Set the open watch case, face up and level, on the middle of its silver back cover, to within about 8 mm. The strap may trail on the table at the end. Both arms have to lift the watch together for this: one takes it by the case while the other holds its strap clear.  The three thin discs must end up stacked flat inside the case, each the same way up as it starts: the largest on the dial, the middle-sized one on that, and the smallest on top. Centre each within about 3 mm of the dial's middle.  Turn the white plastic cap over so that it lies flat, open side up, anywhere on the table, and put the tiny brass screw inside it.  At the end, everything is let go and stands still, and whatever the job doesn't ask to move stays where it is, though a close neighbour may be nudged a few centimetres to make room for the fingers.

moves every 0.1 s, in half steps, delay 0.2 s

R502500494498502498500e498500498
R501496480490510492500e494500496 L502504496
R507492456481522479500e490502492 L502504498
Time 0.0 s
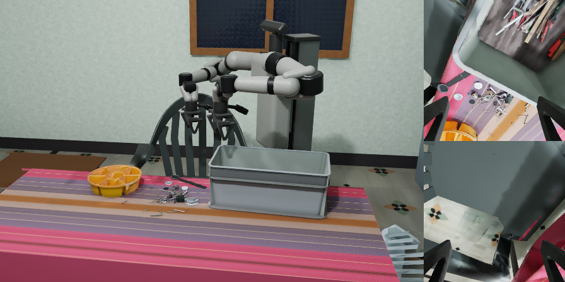C520 R481672756500600500534500406089e517614832 L513649672500600500534500406089e588586634

R504484434473532469500e484502486
R500476414465540463500e479502479
R491468402463548459500e475498475
R481464397465554455500e471496471
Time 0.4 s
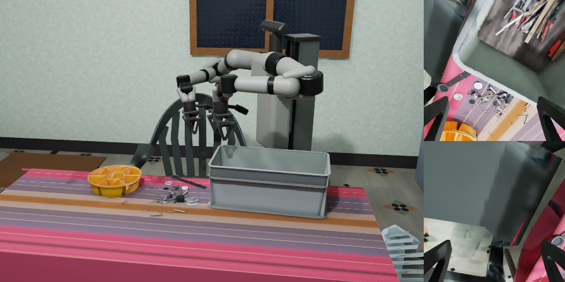C520 R484670746516597484516481403089e515614830 L513649672500600500534500406089e588586634

R467464395467558453500e469494467
R455470399473560453500e467492463
R446484411481562453500e465488461
R444500422491562458500e467482459
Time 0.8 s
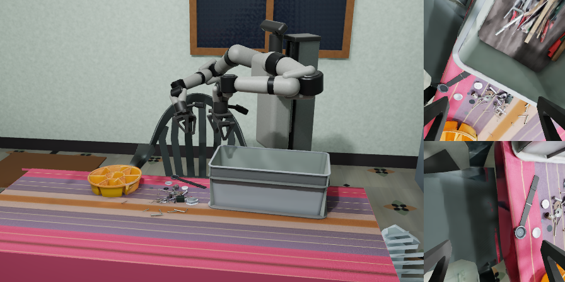C520 R480665726535580451467462414089e510613825 L513649672500600500534500406089e588586634

R442520440501562464500e469478459
R445532458509558470500e471476459
R449544479517552474500e473474461
R454550493521546481500e475474463
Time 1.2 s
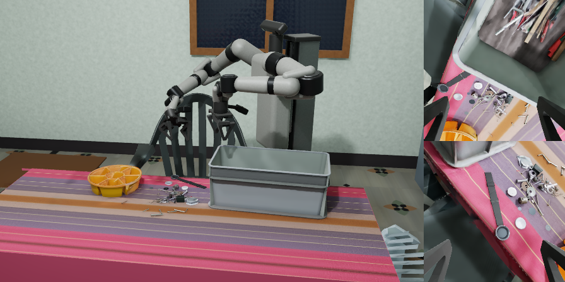C520 R470669712530568433422477441089e504610817 L513649672500600500534500406089e588586634

R462546505522538487500e481476467
R472538511522530491500e485480474
R478528513518522496500e489482480
R488516508510514498500e492488488
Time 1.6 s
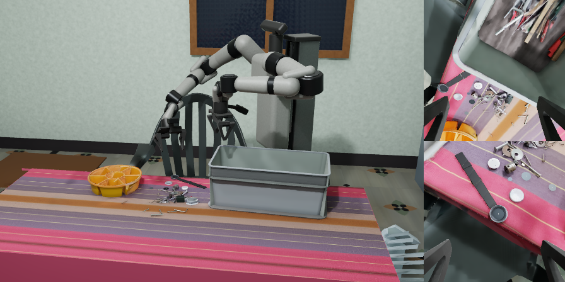C520 R462680712519574436406496467089e500606811 L513649672500600500534500406089e588586634

R492504502504506500500e496494494
R494500500
hold
hold
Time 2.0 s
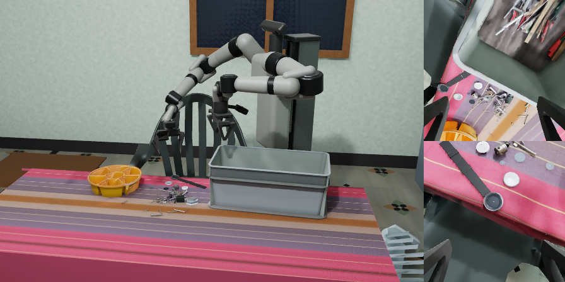C520 R460683714516578439403500475089e499604809 L513649672500600500534500406089e588586634

hold
L496500500e500500500
L486502502504500504500e496504500
L468506503508498510500e490510500
L450510505510498516500e484514500
L440514512514502518500e476518501
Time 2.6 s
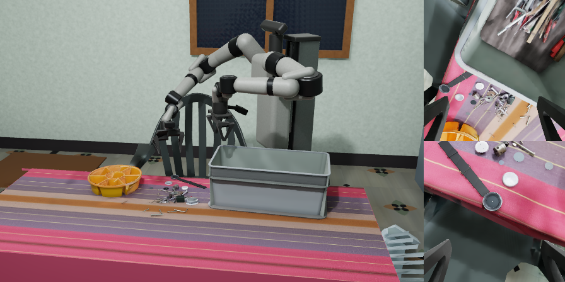C520 R460683714515578439403499475089e499604809 L512650672498600501534502406089e587588634

L431514518515504520500e468520501
L423516524515506522500e460522503
L421522534515510522500e452522507
L421526540515516520500e444518510
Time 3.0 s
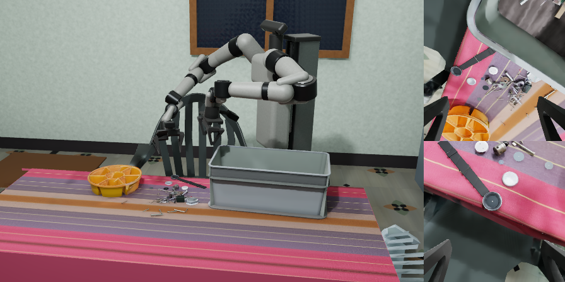C520 R460683714515578439403499475089e499604809 L499654674486598510533514407089e582591634

L425530546514520518500e438514514
L431532550510524518500e433508518
L440536556506532516500e429502524
L452540557500536512500e427496530
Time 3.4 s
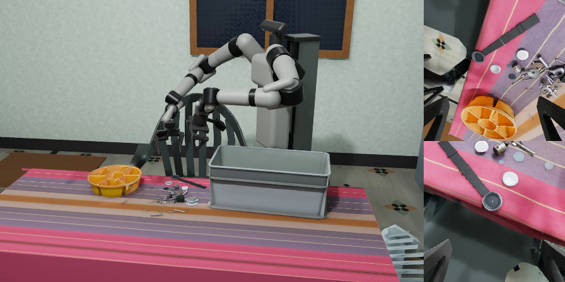C520 R460683714515578439403499475089e499604809 L485661682475594521520527406089e571595636

L462542555496540510500e425492534
L475542549494544506500e427486540
L483542536488544502500e431480544
L489538524484544500500e435476546
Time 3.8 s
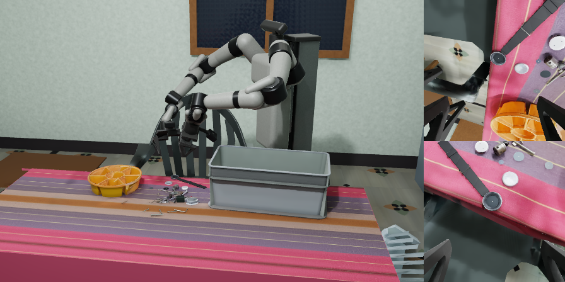C520 R460683714515578439403499475089e499604809 L477672692475593527493526404089e557595642

L494532512482546498500e441472548
L496526496478542495500e449472549
L496518484476538495500e457472545
L497510478478534495500e463474543
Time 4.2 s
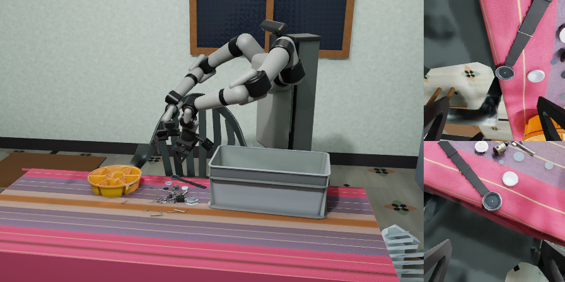C520 R460683714515578439403499475089e499604809 L476682695484596522464515408089e544591651

L497504474480528493500e471476537
L495498474482522494500e477480531
L495494480486516496500e483484526
L498496488490510498500e492490514
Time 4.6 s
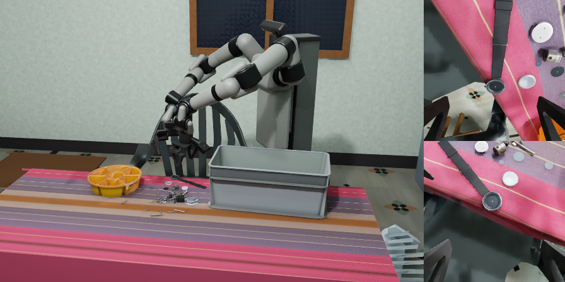C520 R460683714515578439403499475089e499604809 L476685690491599510444503417089e537586659

L500498494496504498500e496496506
L502498496
L502500494
L502500494
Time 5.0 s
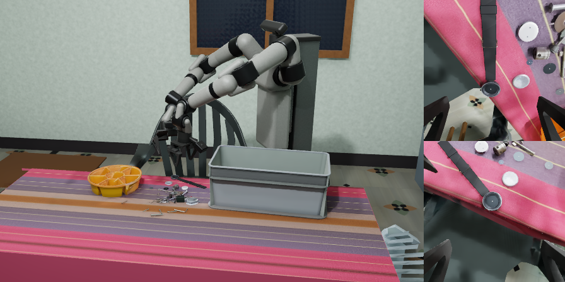C520 R460683714515578439403499475089e499604809 L475684689493600505439499421089e535585662

L504500496
hold
hold
hold
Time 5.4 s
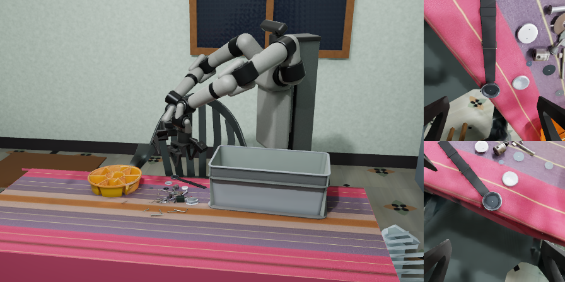C520 R460683714515578439403499475089e499604808 L475684689494600505439500421089e535585662

hold
R502508492500500500475 L502508498500500500465
R506518484498500498475 L504518496500500500465
R511524478498500498487 L504524498500500500480
R513526480 L504524502
R508522484 L504522504
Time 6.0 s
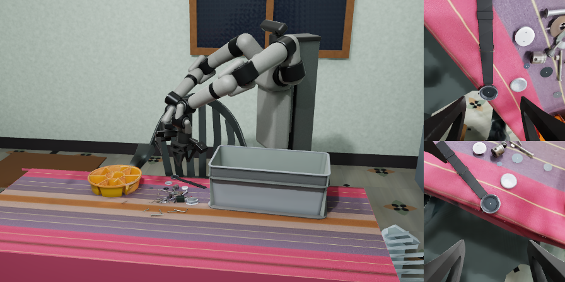C520 R459684712515578439403499476062e498605807 L475685687494600503439499421053e535585662

R510524486498498500484 L504522502502500500477
R510526484498500500484 L504524500502500500477
R510526482500500498492 L506526500500500500488
R510522482 L506524502
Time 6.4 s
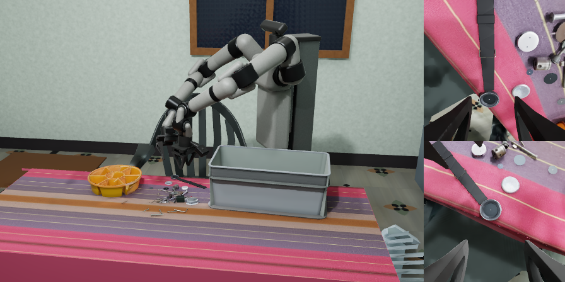C520 R460688709515577439403499476050e498608805 L476689687494600504439500421036e535587662

R510520484 L502520504
R508520488 L500520502
R508520490 L502518500e504520492
R508518490 L502516502e504518492
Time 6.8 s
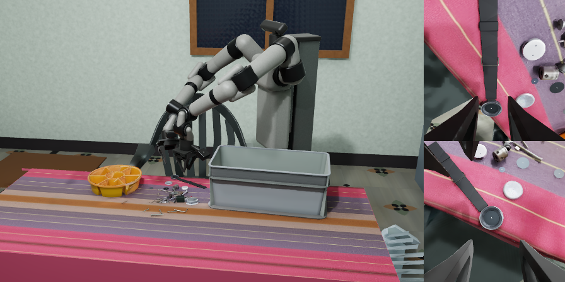C520 R462692705515577438403499475046e498611802 L478692687495600504439501421029e534589662

R508516492498500500500 L502516502
R506516492 L500512500
R506514494 L500510500
R506512492 L500510502
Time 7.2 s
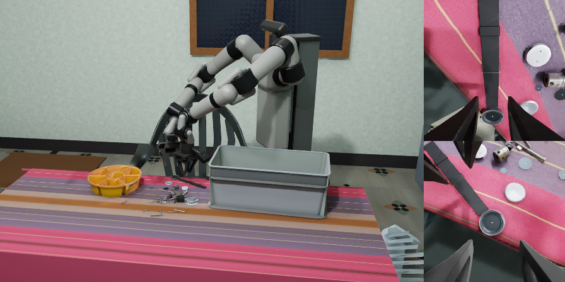C520 R462694704515577438403499476046e497614800 L479696687496600504439500421029e534592662

R506510490 L498508500
R504510492 L498508500
R504508492 L498508500
R504508492 L498510502
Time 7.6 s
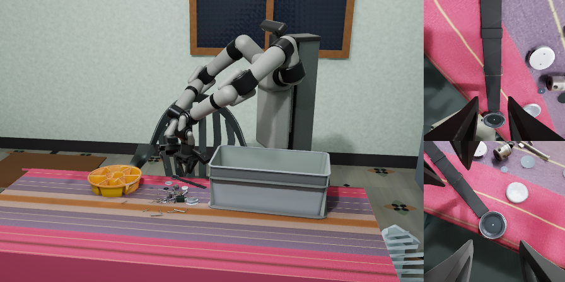C520 R463696702515577438403499476046e498615799 L479697688496600504438500421029e534593662

R504510494 L498510502
R504510494 L498510500
R504508494 L498508498
R504508492 L498508498
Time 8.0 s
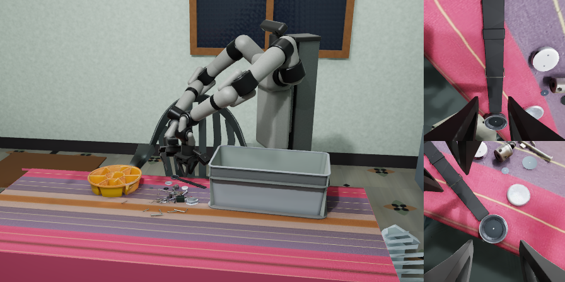C520 R463698701515577438403500476046e497616798 L479698688495600505438501421029e535593661

R504508492 L498510500
R504510492 L498510498
R502506494 L498510498
R502504496 L498506498
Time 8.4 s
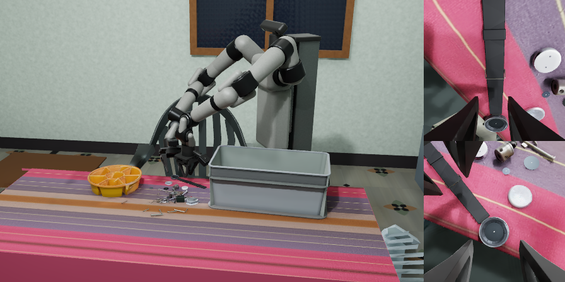C520 R464699700515577438403500476046e498617797 L479699688495600505438501421029e535594661

L498504500
L498504500
L498504500
hold
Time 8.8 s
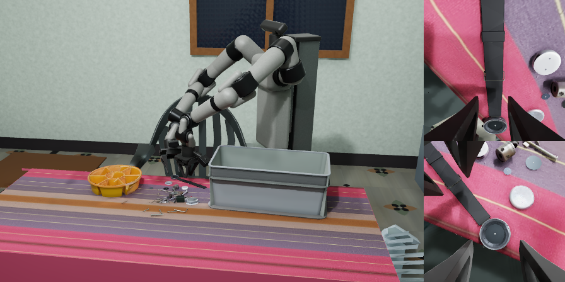C520 R464700700515577438403500476046e498618797 L479699688495600505439501421029e535594661

hold
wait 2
R500502498 L502506500
R500504496 L502510500
R502506494 L502512498
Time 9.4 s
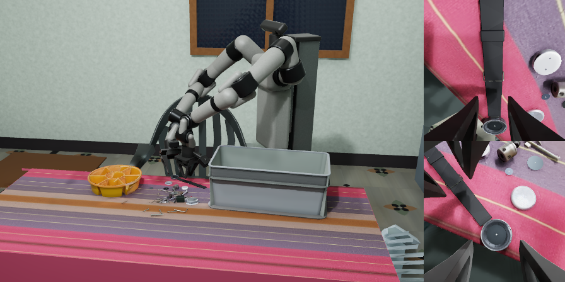C520 R465700700515577438403500475046e498618797 L479700688494600505439500421029e535595661

R502506494 L502510496
R500504494 L502510496
R500504494 L502510496
R500504494 L502510496
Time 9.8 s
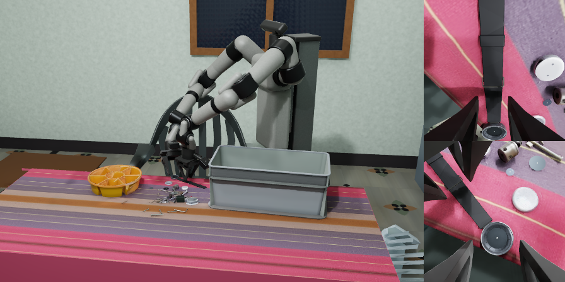C520 R465701699516577438403500475046e498619796 L480702687494600505439500421029e535596661

R498504496 L504508498
R498504496 L502508498
R498504496 L500508498
R498502494 L500510498
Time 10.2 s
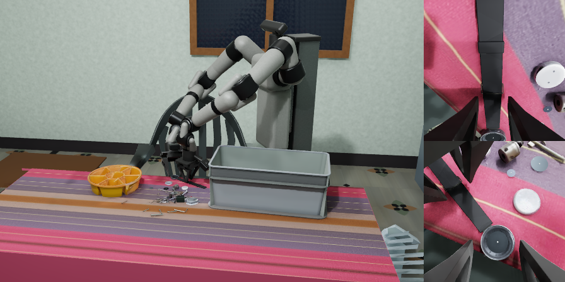C520 R465703698516577438403500475046e498620795 L480703687494600505439500421029e535597661

R498502494 L500510502
R498502494 L500510502
R496502494 L500508500
R496500496 L502504502
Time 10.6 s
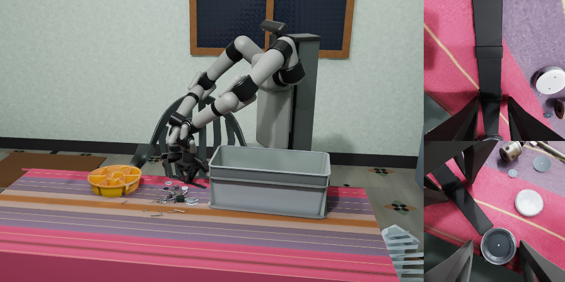C520 R466704697516577438403500475046e498621794 L480705686494600504439500420029e535598661

R496498498 L502504502
R496498498 Le496494508
R496498500 L502504502e496494506
R496498500
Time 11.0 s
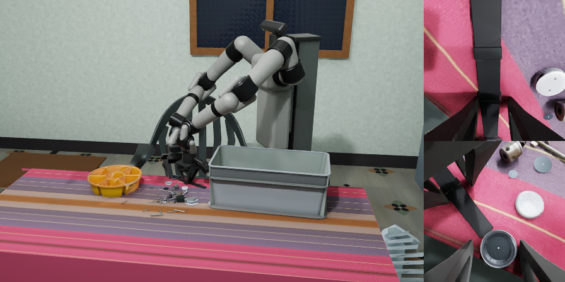C520 R466704697516577438403500475046e498621794 L480705686494600504439499421030e535598662

R496498500 L502504502
L502504502
L502504502
L502504502
